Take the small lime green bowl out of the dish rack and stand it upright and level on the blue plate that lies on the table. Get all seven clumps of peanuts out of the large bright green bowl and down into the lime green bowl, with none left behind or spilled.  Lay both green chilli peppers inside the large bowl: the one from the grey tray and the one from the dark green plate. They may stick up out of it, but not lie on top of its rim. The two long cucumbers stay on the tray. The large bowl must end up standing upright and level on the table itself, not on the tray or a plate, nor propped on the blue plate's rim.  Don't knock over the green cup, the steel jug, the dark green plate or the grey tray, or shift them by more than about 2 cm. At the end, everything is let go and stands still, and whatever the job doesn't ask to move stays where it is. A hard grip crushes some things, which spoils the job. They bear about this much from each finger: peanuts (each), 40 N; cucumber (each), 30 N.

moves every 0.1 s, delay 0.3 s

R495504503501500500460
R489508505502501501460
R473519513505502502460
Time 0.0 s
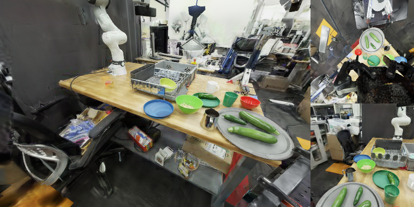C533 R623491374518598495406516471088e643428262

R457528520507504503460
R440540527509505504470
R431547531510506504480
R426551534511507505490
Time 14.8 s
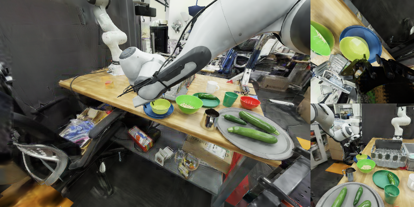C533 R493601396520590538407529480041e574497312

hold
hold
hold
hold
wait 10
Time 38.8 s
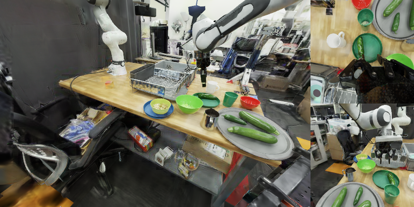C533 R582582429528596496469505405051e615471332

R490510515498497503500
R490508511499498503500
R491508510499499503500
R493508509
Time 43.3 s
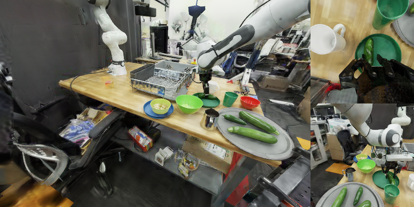C533 R592605434526596493478499403051e618487340

R497500503
R497498503
R498498502
hold
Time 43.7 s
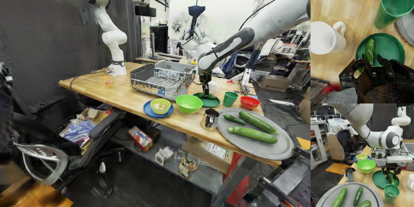C533 R592607435525597494479500402051e618488340

hold
hold
hold
R501500499500500499487
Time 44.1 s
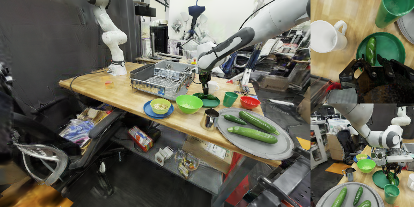C533 R591607435525597495479500402051e619488341

R501499499500500499487
R501499499500500499491
hold
hold
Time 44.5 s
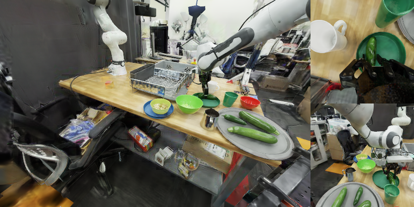C533 R591607435525597495479500402038e618488341

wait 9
R501499500500500500506
R501499500500500500506
R501499500500500500505
hold
R501499500500500500492
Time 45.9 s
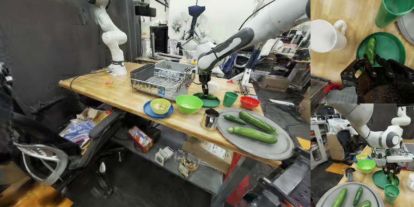C533 R591607435525597495479500402045e618488341

R501499500500500500492
R500499500500500500492
hold
hold
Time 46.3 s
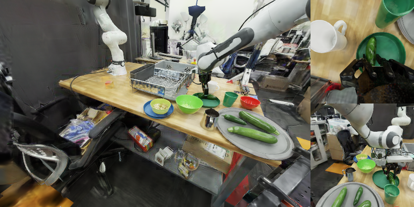C533 R591607435525597495479500402037e618488341

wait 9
R500499500500500500506
R500499500500500500506
hold
R500500499
R500501499499500500493
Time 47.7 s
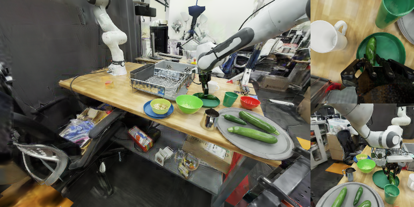C533 R591607436525597495479500402043e618488341

R500501499499500500493
hold
hold
hold
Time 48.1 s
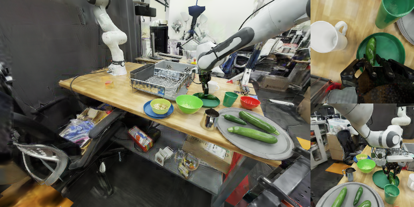C533 R591606435526596495479500402037e618488340

hold
hold
hold
R499502501
R499502501
R499502501
R499502501
R499502501
R499502501
R499502501
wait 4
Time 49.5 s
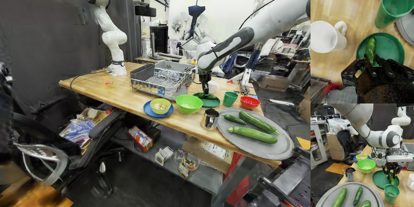C533 R591606435526597494479499402037e618488340

hold
R500494500
R499487500
R495468497501500501500
R491450494501500502500
R476439478501499507500
R463434462501497512500
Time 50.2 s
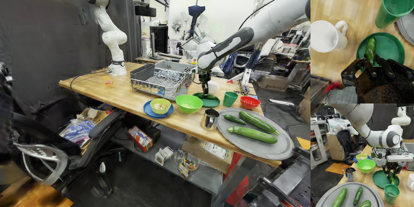C533 R591605436525597495479500402037e618487340

R452439443501496517500
R447446432502495520500
R446458425503495522500
R447467421504494522500
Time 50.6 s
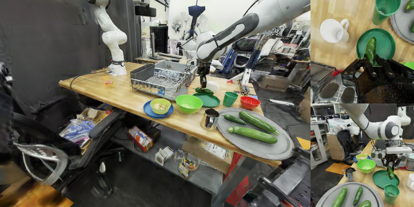C533 R579591433515599496480499402037e619477336

R450477422505495521500
R453484424505495521500
R463489433505496518500
R471492442505496515500
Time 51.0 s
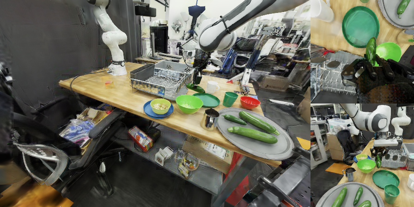C533 R557581416491600498486497401037e622463329

R485493456505497510500
R493492467504498507500
R501491477503499503500
R506491484503499501500
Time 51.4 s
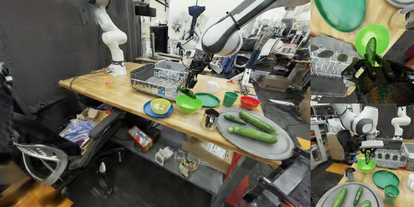C533 R543581401474597500490497401037e625456325

R508490488503499500500
R508490489503499500500
R507491489503500501500
R507491489503500500500
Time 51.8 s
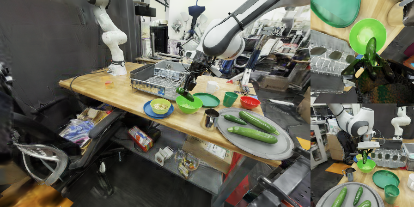C533 R542581398471596500490497401037e626455324

R508493487
R507497487
R505501488
R503504491
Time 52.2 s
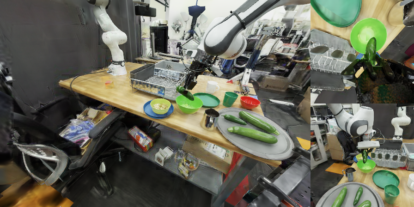C533 R542578399470595503490500400037e627454322

R501505496
R499504500
R498502502
R498501503
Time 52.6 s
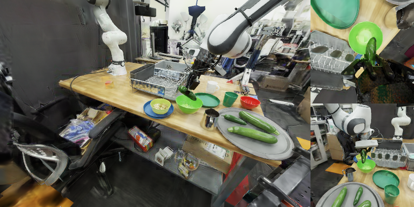C533 R544578395472596503491500400037e627451320

R497501503
R497501503
R497501503
R497501503
R497501503
R497501503
R497502502
R498502501
R498502500
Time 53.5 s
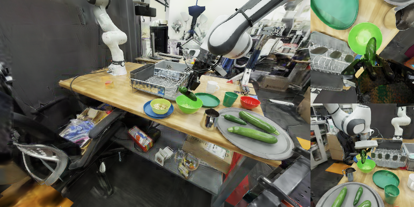C533 R544578395471596503490500400037e627451320

hold
hold
hold
hold
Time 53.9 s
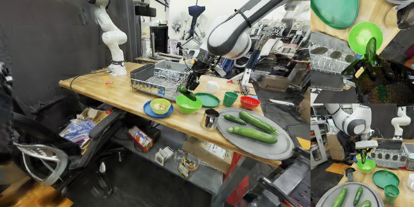C533 R543579396471596503490500400037e627452321

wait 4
R502507500
R502515500
R502531501
R502545503
R501547505
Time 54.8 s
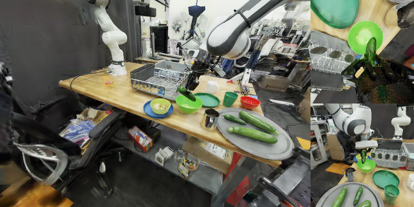C533 R543579395471596502490499400037e627453322

R500545506
R499534506
R499525507
R500516507
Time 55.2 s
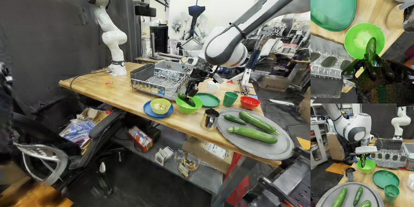C533 R544591394471596501490498400037e625457326

R500511507
R501507506
R501506506
R501505505503499500511
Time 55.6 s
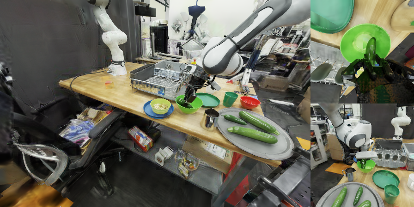C533 R543597395471596500490498400037e624462329

R501504505503499500511
R501504505502500500509
R502504504
R502504504
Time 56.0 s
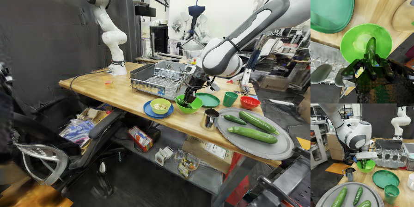C533 R543597395471596501490498400048e624462329

R502503503
R501503502
hold
hold
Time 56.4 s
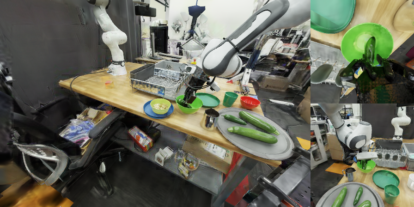C533 R544598396471596502490499400048e624463330

hold
hold
hold
hold
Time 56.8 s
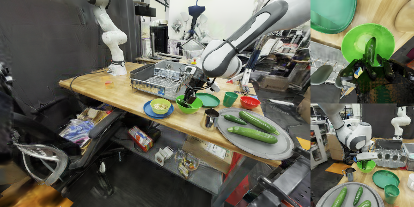C533 R543599396471596502490500400048e624463330

hold
R501493500
R501486500
R503468499
R505450497
R515442492499501498500
R527441485497503497500
R550459474495507494500
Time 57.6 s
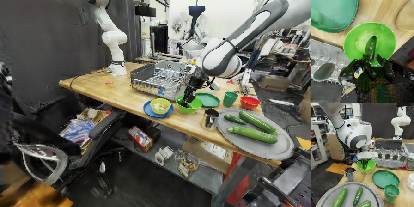C533 R542595398470595504490501401048e625461328

R568478465494510491500
R584494458493514489500
R593503455493516488500
R597506454493517487500
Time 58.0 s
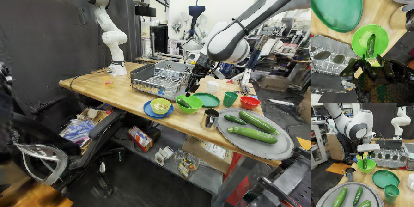C533 R550582399473596506485502401048e628453322

R598506454494518487500
R593504456495517487500
R587502458496517488500
R574500462497514490500
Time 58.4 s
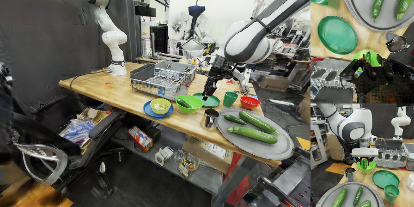C533 R575586390485599503469498405048e632445314

R563499466497512491500
R546498472498508493500
R534497477499506495500
R521496481499503497500
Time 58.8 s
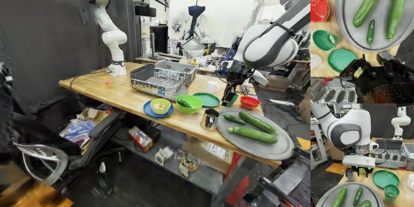C533 R597588383496600501454499411048e634441308

R513496485
R509495487
R508496488
R508496488
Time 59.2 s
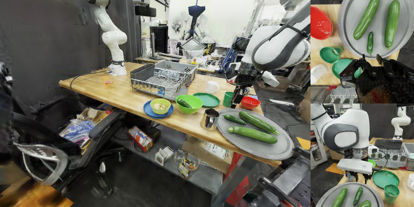C533 R604589380499600500450500413048e635439305

R508496488
R507496490
R505496493
R503497496
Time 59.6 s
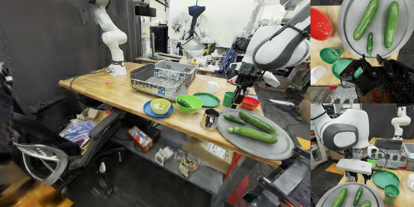C533 R605588379499600500450499413048e635439304

R500499498
hold
R497501501
R497501501
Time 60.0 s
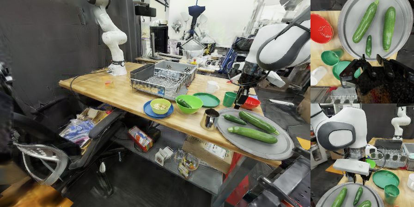C533 R607587377500600500450500413048e635438302

R498501501
R499501501
R499502502
R499502502
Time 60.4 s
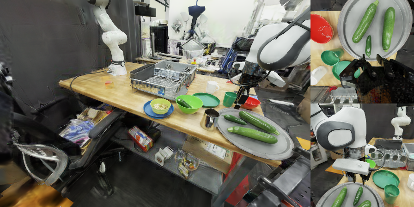C533 R606587377500600500450500413048e635437302

R499502501
R499502501
R499502501
R499502501
R499502501
R499501502
R499501502
R499501502
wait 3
